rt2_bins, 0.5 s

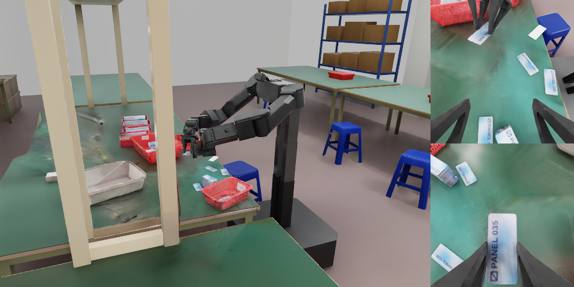R 536 -22 117, 32 56 -76, 85 -53 -4, 34. L 508 161 161, -6 -75 -66, -100 7 2, 75. Camera 982 1690 807, -32 -88 -34, -94 34 0

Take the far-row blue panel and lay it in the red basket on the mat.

0 115 152 129 129 125 154 194 133 109 130 129 126 96 60
